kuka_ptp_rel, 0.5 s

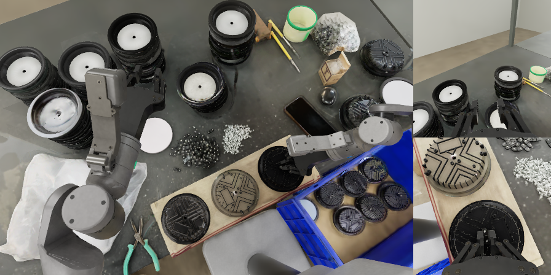R joints 122 66 -135 -125 72 31 23, 331 -105 58, 15 57 -81, 96 -27 -1, 8. L joints -88 67 65 -109 -101 33 11, 553 151 374, 82 -55 -18, -56 -83 0, 29. Camera 267 159 790, 30 -12 -95, -41 -91 -1

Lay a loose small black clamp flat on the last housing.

R: PTP_REL {A1 -0.34, A2 -0.30, A3 -0.42, A4 0.11, A5 -0.13, A6 -0.61, A7 -0.50}
R: GRIP(0.0)
L: GRIP(29.8)
